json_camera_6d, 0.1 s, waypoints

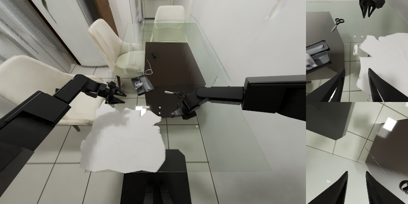R 186 84 600, 0 50 87, -36 -81 47, 35. L -176 -19 575, 84 31 45, -4 86 -51, 44. Base. Camera 609, 0 -51 -86
{"right": {"position": [0.186, 0.084, 0.600], "rotation": [-0.932, 0.316, -0.178, -0.362, -0.806, 0.468], "gripper": 0.035}, "left": {"position": [-0.176, -0.019, 0.575], "rotation": [0.543, -0.408, -0.735, -0.041, 0.860, -0.508], "gripper": 0.044}, "base": [0.000, 0.000, 0.000]}

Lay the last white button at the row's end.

{"right": {"position": [0.236, 0.110, 0.585], "rotation": [-0.864, 0.435, -0.252, -0.503, -0.746, 0.437], "gripper": 0.035}, "left": {"position": [-0.176, -0.020, 0.575], "rotation": [0.536, -0.403, -0.742, -0.051, 0.862, -0.505], "gripper": 0.044}, "base": [0.000, 0.000, -0.001]}
